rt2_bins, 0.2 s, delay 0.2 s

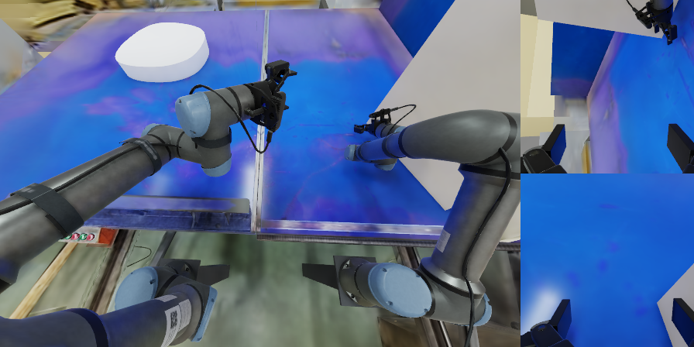R 753 -577 38, 82 0 -57, 16 -96 23, 87. L 505 -84 438, 63 -72 -29, -29 14 -95, 87. Camera 70 1 749, 47 2 -88, -1 -100 -3

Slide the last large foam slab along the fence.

0 129 125 128 127 128 127 0 128 128 128 128 128 128 1
